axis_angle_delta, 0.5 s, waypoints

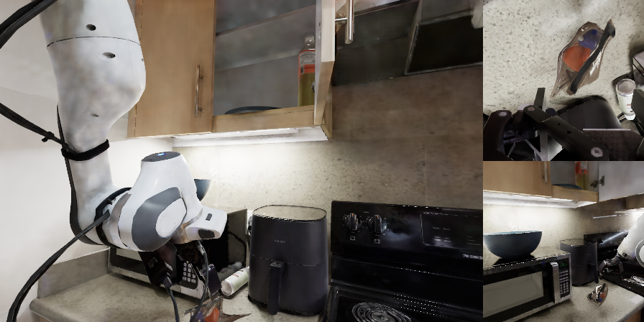R 487 -11 154, 50 -1 -86, 50 82 28, 88. Camera -30 -301 413, 93 37 7, 37 -93 3

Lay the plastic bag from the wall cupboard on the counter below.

position: -0.1 0.1 -0.1; rotation: -0.08 0.92 0.38 0.3; gripper: 8.8
